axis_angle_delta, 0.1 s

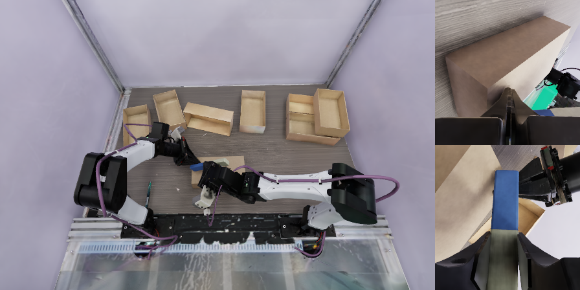R 200 70 128, 47 63 -62, 21 61 77, 31. L 254 119 71, 15 -76 -63, 16 -61 78, 0. Camera -113 16 856, 49 2 -87, 0 -100 -3

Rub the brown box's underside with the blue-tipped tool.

right position: -0.7 -0.6 -1.3; rotation: -0.49 0.67 0.56 3.2; gripper: 0.0
left position: -0.1 0.5 -1.2; rotation: 0.86 0.41 0.29 3.5
